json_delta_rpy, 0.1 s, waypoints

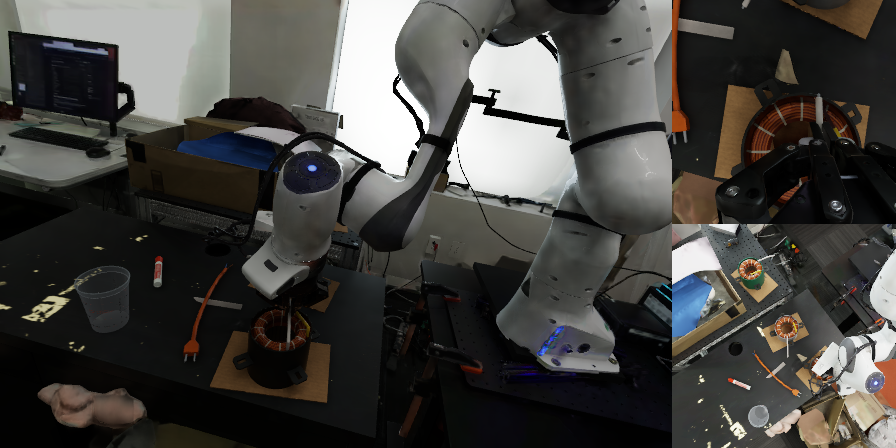R 497 90 131, 9 -34 -94, -97 -26 1, 6. Camera 406 577 572, 6 -90 -44, -98 -14 16

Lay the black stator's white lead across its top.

{"arm": {"position": {"x": 11.8, "y": -0.2, "z": -5.4}, "rotation": {"roll": 2.4, "pitch": 0.5, "yaw": 9.6}, "grip": 0.01}}
